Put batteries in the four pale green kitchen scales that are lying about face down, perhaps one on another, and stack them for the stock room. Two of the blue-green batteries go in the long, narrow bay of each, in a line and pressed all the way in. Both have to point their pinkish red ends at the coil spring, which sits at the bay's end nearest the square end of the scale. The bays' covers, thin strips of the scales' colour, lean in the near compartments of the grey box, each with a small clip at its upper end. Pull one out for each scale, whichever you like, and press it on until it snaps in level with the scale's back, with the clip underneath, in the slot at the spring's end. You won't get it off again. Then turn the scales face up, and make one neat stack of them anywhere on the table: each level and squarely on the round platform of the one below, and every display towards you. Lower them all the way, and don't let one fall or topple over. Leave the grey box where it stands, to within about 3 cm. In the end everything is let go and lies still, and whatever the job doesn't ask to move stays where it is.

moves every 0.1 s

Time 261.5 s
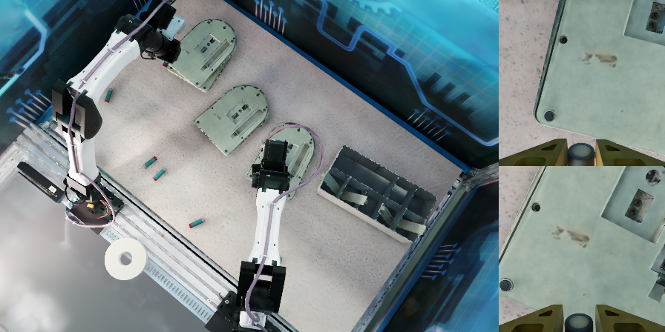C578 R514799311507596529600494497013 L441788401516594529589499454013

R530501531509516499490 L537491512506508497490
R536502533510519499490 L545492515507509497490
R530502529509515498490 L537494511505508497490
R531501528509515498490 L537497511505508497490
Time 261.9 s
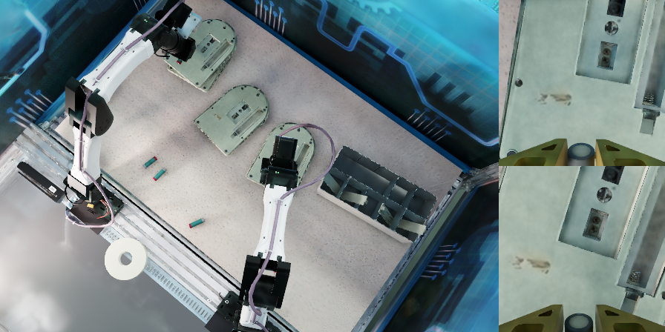C578 R521799314511595530598494483013 L452788403521593530585499447013

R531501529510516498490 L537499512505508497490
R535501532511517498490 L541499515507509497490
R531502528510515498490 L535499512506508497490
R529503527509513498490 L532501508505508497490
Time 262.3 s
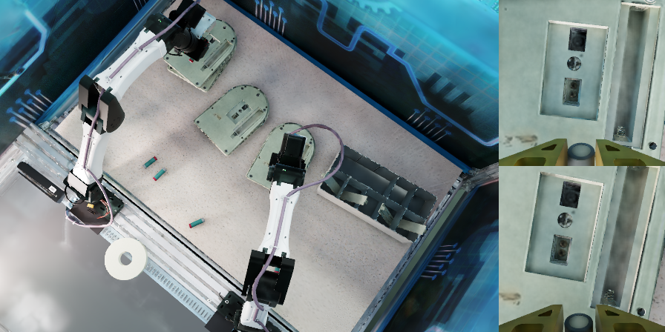C578 R527800317515594532595495470013 L461790405524592531581499442013

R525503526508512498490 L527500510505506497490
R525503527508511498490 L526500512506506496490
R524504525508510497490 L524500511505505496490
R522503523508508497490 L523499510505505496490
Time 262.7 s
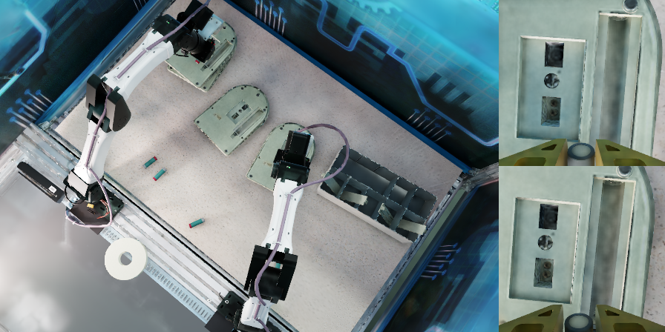C578 R531801319517593532592497462013 L465793406525592531579499439013

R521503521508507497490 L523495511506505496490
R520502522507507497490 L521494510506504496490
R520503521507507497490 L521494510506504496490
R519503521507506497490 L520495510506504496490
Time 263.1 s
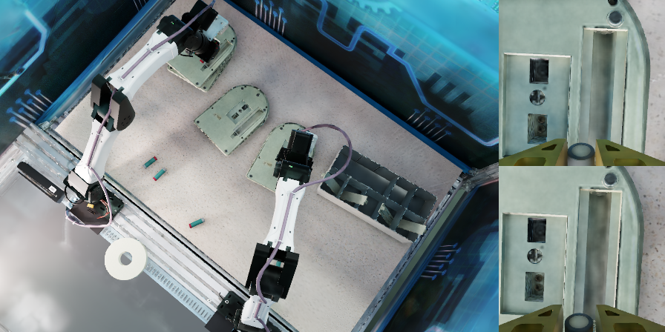C578 R533802321518593533591497458013 L469794407526592531578499437013

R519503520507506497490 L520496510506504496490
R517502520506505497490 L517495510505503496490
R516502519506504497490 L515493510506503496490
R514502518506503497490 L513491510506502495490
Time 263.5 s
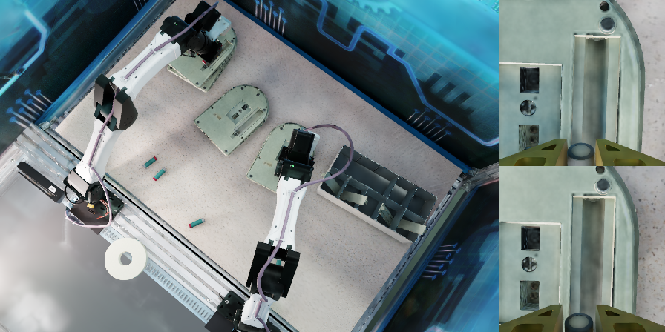C578 R534802321519592533590497456013 L470795407526591531577500436013

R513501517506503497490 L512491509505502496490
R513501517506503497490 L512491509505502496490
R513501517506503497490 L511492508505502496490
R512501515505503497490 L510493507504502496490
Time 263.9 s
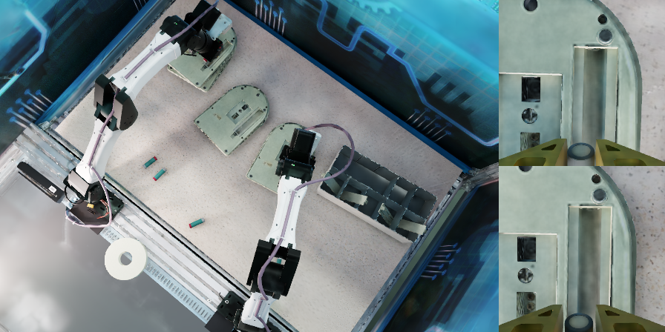C578 R535803323520592535589497455013 L471794408528590533576500435013

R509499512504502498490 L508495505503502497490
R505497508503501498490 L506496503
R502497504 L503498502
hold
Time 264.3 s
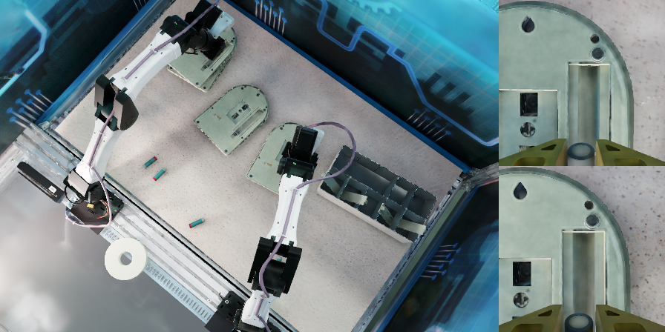C578 R537803326523590537588497453013 L473793409531589535575500434013

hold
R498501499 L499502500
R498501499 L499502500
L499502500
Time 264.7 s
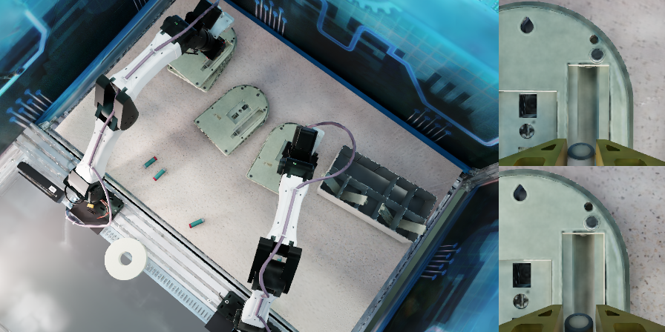C578 R538803326523590537588497453013 L473793409531589534575500434013

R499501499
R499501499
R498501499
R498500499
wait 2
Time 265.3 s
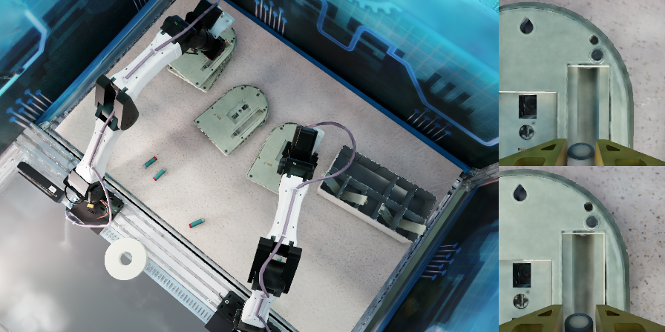C578 R538803326523590537588497453013 L474793409531589534575500434013

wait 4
R501506499 L500507499
R502510500498500501490 L502512498498500502490
R502514501 L502516498
R502516502 L503518498498500502490
R502512502498500501490 L502513497
R502508503 L502511497498500502490
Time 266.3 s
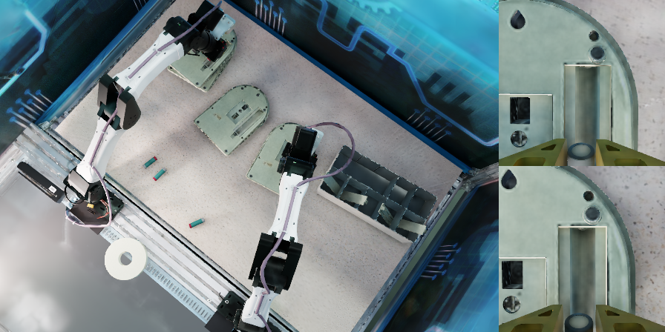C578 R537807325522591535588496453013 L474797410530590533575499434013

R502507503 L502512497
R502508502499500500490 L501514497
R502509502 L500514497498500502490
R502509502 L500511497
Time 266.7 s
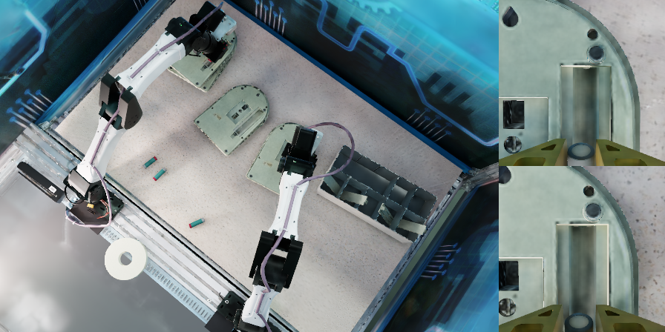C578 R537808325522592533588496453013 L474799410529590532575499434013

R502506502 L500511497
R502503503 L500510497
R502503503 L499509497
R502503503 L499509497
R502503503 L499509497
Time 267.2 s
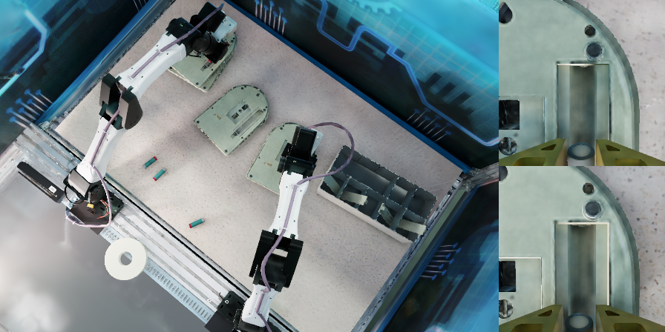C578 R538809325522592533588496453013 L474800409529591531575499434013

R502503503 L499507498
R501502502 L500503500
R501500502
hold
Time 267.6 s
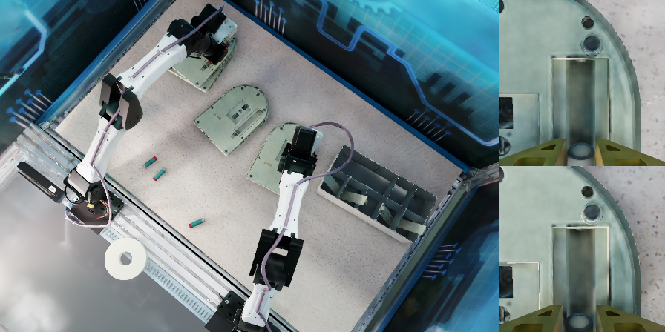C578 R538810326522592533588495453013 L474801409528591531575499434013

hold
hold
hold
L500501500500500501514
L500501500500500500505
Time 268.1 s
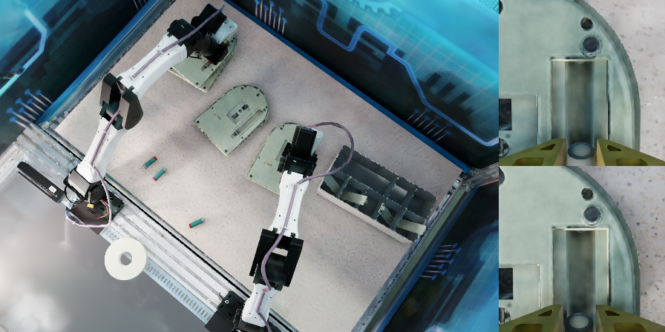C578 R538810326523592533588495453013 L475801409528591531575499434018

hold
hold
hold
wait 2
R500500499499500501514
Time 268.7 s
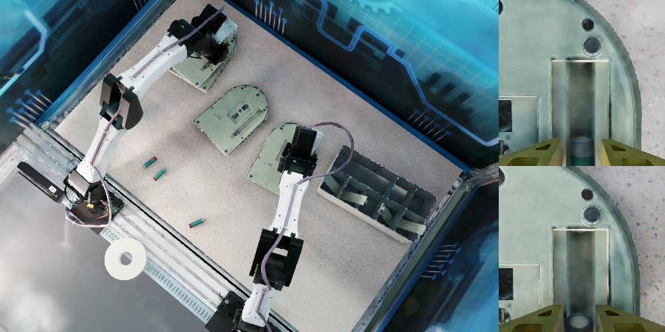C578 R538810326523591533588495453014 L475801409528591531575500434018

hold
hold
R499501499499500501491
R499502498499500501491
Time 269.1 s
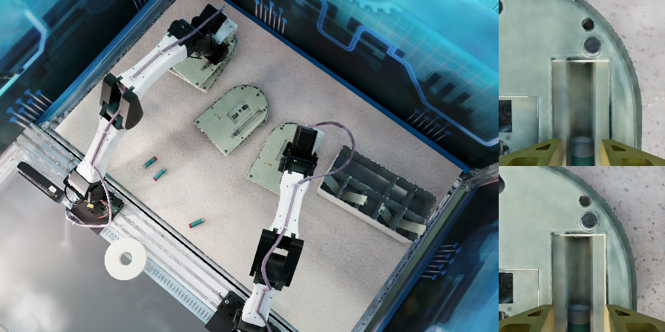C578 R539809326523591534588496453020 L475802409528591531575500434018

R499502498499500501495
R498502498
R498502498
R499502498
R499502498
R499501498
R499501498 L499489500501500499500
R500501498 L500479500503500498500
R500494499501500499500 L487471498502498498500
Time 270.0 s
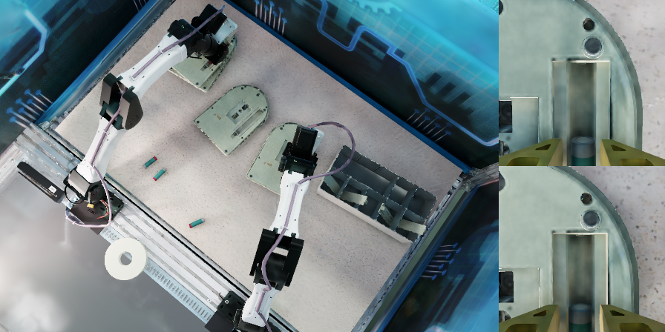C578 R538809326522591534588496453018 L474802409528591531575500434018

R500486500502500499500 L475464495501496499500
R500481501504500498500 L467458493501495499500
R496476488502500499500 L460458495502494499500
R491471476 L453463496502492499500
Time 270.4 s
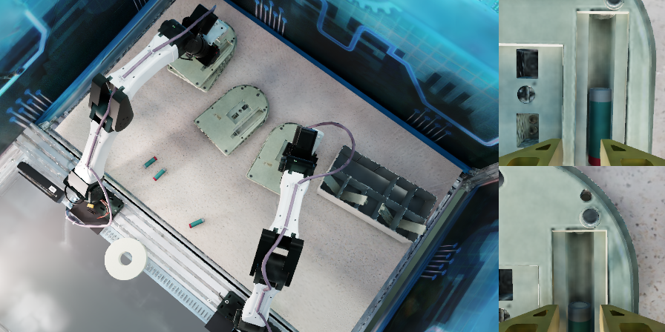C578 R538809325522592533588496453018 L466798405525592529577500436018

R486467465501499500500 L450469496502491499500
R488468471 L467472500503493497500
R487475471501499500500 L471473502504493497504
R484487465499499501500 L470474502504493497500
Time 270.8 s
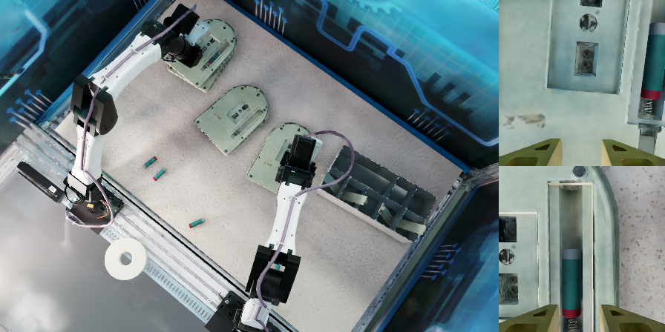C578 R535804316521592532588496453018 L453796402521594528581500441020

R480495454497498502500 L461476498503492498500
R483492465 L467474502504493497500
R483488467500498501505 L467473503505493497500
R482489466501498501505 L467475501505493497500
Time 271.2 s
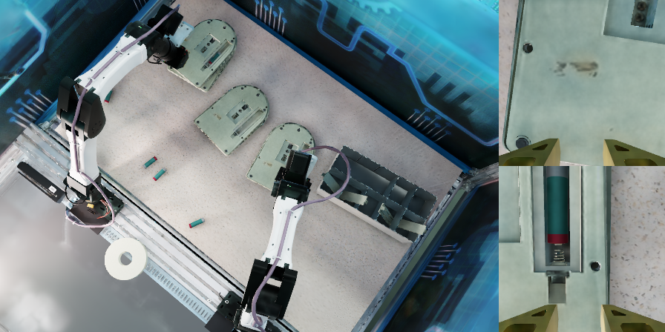C578 R531805304519594527589496454020 L442796400518595527584499446021

R480492458499498501500 L461478497504493498500
R483492467 L468477500504494498500
R484492468500498501500 L468477501505494498500
R482494464499498501500 L466479500504494498500
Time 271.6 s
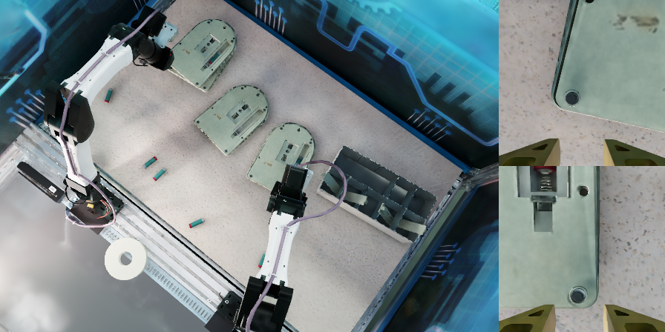C578 R528805293517595524589496454021 L431795398515595527588499453021

R478497456498498502500 L459482496503494499500
R481495465 L467480499503495498500
R480495465499498501505 L468485499504496499506
R479498463498498502505 L469492497503496499506
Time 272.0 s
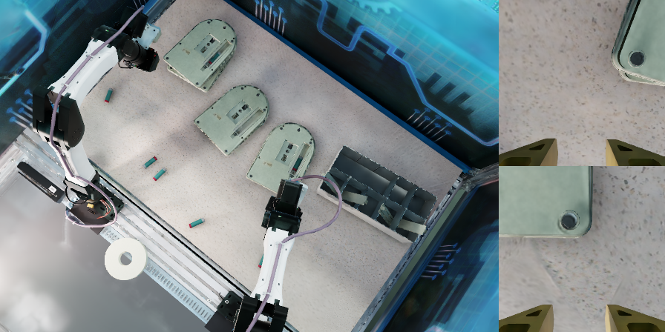C578 R524805283516596522589496455025 L420795396512596526591500459025

R477500455497498502500 L463498494502495500500
R481499463498499502500 L470494499503496499500
R481499462497499502500 L472496501504496498500
R480501460497498502500 L474499501505497498500
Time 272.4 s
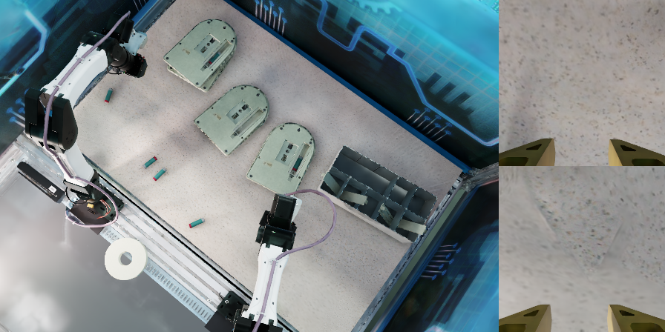C578 R519806272514597519590496456026 L409800393509597524594500466026

R478503455496498502500 L470503499504496498500
R481502460496498502500 L476500501504497498500
R483502465497499502500 L481497504505498498500
R485503469497499501500 L486495506505499497500
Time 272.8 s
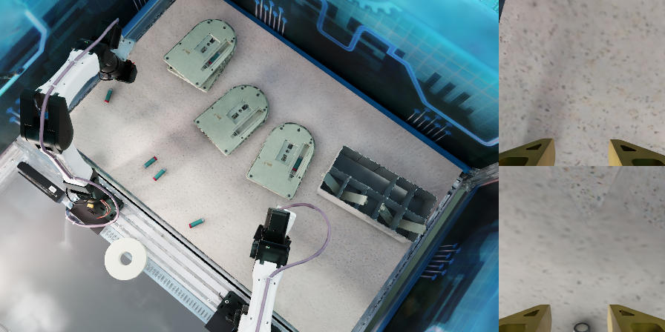C578 R515806262512598517590496457026 L400806391506597522596501471026

R485504469497499501500 L487495505505499497500
R487503472497499501500 L488494504505499498500
R490502475 L490493504505499498500
R491503478 L493491504505499498500
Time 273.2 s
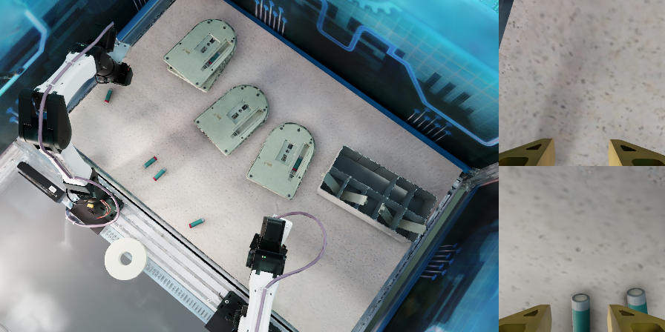C578 R512807257512598515591496458026 L396810390505598521596500473026

R491503480498499501500 L493489506505499498500
R491503481 L493489505505500498500
R491503482498499501500 L493490505505500498500
R491503481 L493491504504500498500
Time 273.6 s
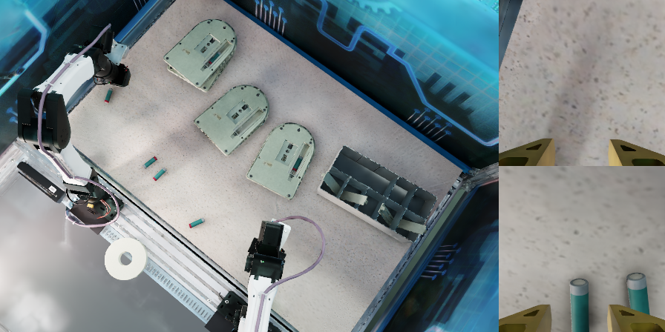C578 R511807254511598514591496458026 L394811390505598522597501475026

R492503483 L495489504504500498500
R493503486 L497487505504500498500
R494502489 L499487505504501498500
R494502490 L500486505504501498500
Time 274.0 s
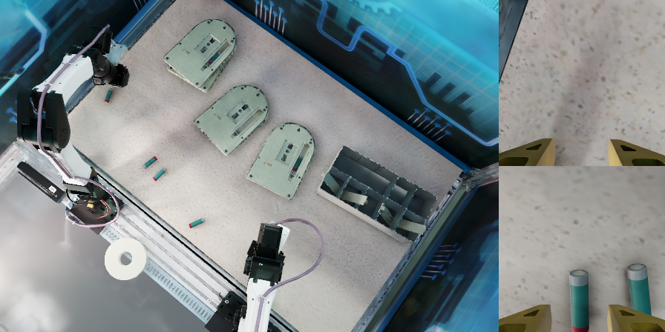C578 R511807252511598514591496458026 L393812390505597522597501475026

R495502490 L500487504504501498500
R495502491 L500486505504501498500
R496502492 L500487504504501498500
R497501495 L500490503503500498500
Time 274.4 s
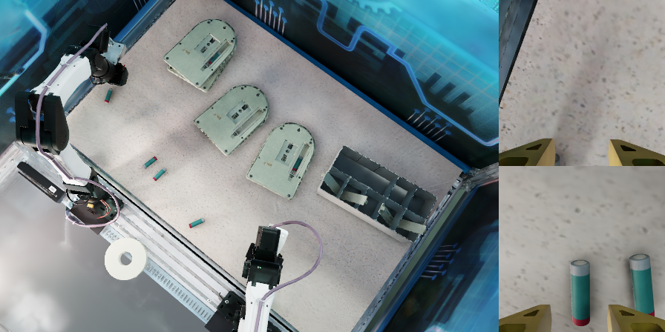C578 R510807250510599514591496459026 L393809391506597524597500475026

R499501497 L501495503
L501498502
L500500501
hold
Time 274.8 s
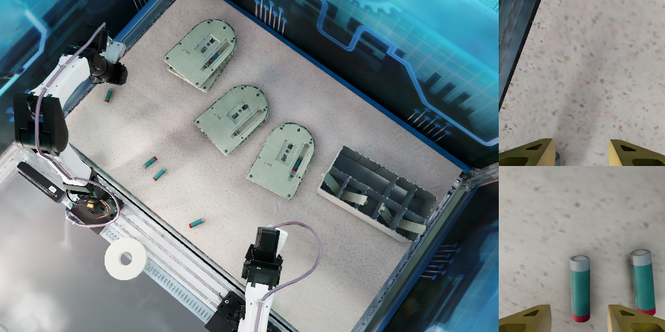C578 R509808250510599513591496459026 L393808391507597525597499475026

hold
L493494492
L486489483500501500500
L487489482
R502508504 L487497478
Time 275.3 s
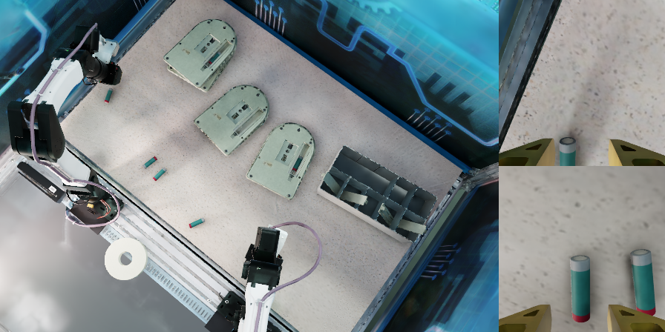C578 R509808250510599513591496459026 L390804390507595529597500475026

R503515506 L490508476496502501500
R503519508 L490515474494502501500
R504518513 L491512479496501501500
R505514517503499499500 L493507485
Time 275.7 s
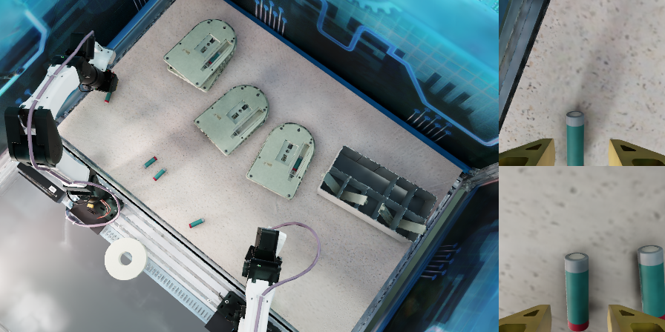C578 R509813248509599509591495459026 L387806384507596526597500475026

R506511517504499499500 L495505488
R506510516504499499500 L496505490
R506510514503499499500 L496505491
R505510514503499499500 L496506491
